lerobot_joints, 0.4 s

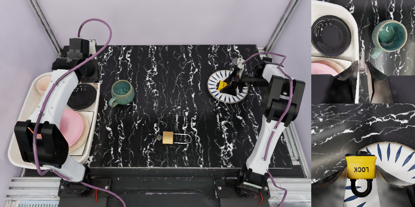R joints -16 131 96 -54 -67 -84, 451 -284 71, 26 89 -38, 95 -31 -7, 47. L joints -6 90 84 -47 -3 -6, 389 279 215, 61 1 -79, 2 -100 1, 18. Camera -176 11 962, 51 2 -86, 1 -100 -2
{"right_j1.pos": -16.0, "right_j2.pos": 130.9, "right_j3.pos": 95.8, "right_j4.pos": -54.1, "right_j5.pos": -67.5, "right_j6.pos": -84.2, "right_grip.pos": 54, "left_j1.pos": -5.6, "left_j2.pos": 90.2, "left_j3.pos": 83.8, "left_j4.pos": -46.5, "left_j5.pos": -3.3, "left_j6.pos": -5.7, "left_grip.pos": 20}

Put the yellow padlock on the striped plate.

{"right_j1.pos": -16.1, "right_j2.pos": 131.1, "right_j3.pos": 96.2, "right_j4.pos": -53.6, "right_j5.pos": -67.3, "right_j6.pos": -84.1, "right_grip.pos": 5, "left_j1.pos": 6.0, "left_j2.pos": 98.4, "left_j3.pos": 91.0, "left_j4.pos": -53.5, "left_j5.pos": -2.1, "left_j6.pos": -2.0, "left_grip.pos": 0}
